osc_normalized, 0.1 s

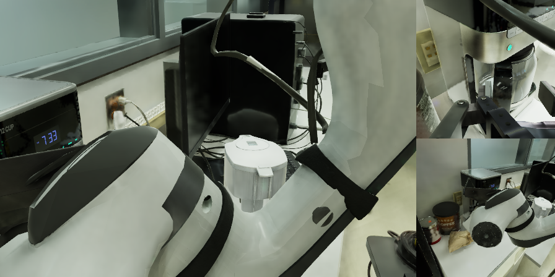R 709 141 224, 56 -75 -35, -80 -60 0, 58. Camera 427 524 522, 15 -92 -38, -99 -16 0

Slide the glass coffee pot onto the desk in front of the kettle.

[0.023, -0.032, -0.019, 0.002, 0.001, -0.005, -0.34]
